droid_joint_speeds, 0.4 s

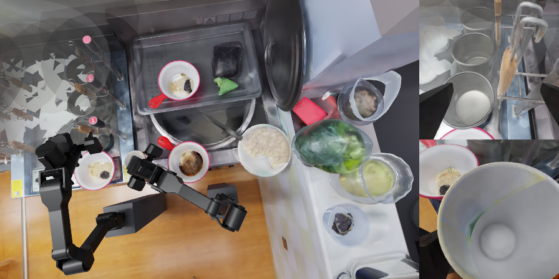R joints 54 82 61 -23 0 0, 236 81 168, 41 58 -70, 82 -58 -1, 76. L joints 1 70 74 -44 -1 0, 354 259 281, 77 3 -64, 3 -100 0, 85. Camera 128 -202 1146, 16 -3 -99, -16 -99 0

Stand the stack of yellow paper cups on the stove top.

[0.05, 0.01, -0.03, 0.04, -0.01, -0.01, 0.16, 0.00, 0.00, 0.00, 0.00, 0.00, 0.00, 0.01]
